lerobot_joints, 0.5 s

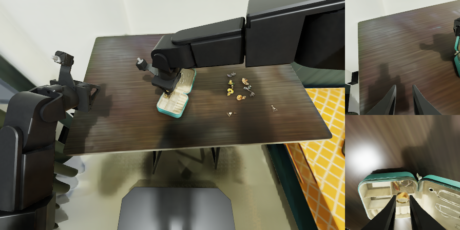R joints -79 5 109 -76 -83 -8 68, 571 42 55, 7 -2 -100, 91 -40 7, 20. L joints -1 -20 10 119 29 -12 -65, 518 266 126, 79 -21 -57, -26 -97 0, 24. Torso joints 100. Base. Camera 218 26 486, 50 0 -86, 1 -100 0
{"right_j1.pos": -79.5, "right_j2.pos": 5.3, "right_j3.pos": 109.2, "right_j4.pos": -75.8, "right_j5.pos": -82.8, "right_j6.pos": -8.0, "right_j7.pos": 68.2, "right_grip.pos": 20, "left_j1.pos": -0.7, "left_j2.pos": -19.7, "left_j3.pos": 9.5, "left_j4.pos": 118.6, "left_j5.pos": 29.1, "left_j6.pos": -11.7, "left_j7.pos": -64.6, "left_grip.pos": 24, "t1.pos": 100.0, "forward.pos": 0.0, "left.pos": 0.0, "turn_left.pos": 0.0}

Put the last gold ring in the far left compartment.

{"right_j1.pos": -79.4, "right_j2.pos": 4.1, "right_j3.pos": 109.6, "right_j4.pos": -73.2, "right_j5.pos": -82.8, "right_j6.pos": -7.2, "right_j7.pos": 67.2, "right_grip.pos": 9, "left_j1.pos": -0.7, "left_j2.pos": -19.7, "left_j3.pos": 9.5, "left_j4.pos": 118.6, "left_j5.pos": 29.1, "left_j6.pos": -11.7, "left_j7.pos": -64.6, "left_grip.pos": 24, "t1.pos": 100.0, "forward.pos": 0.0, "left.pos": 0.0, "turn_left.pos": 0.0}
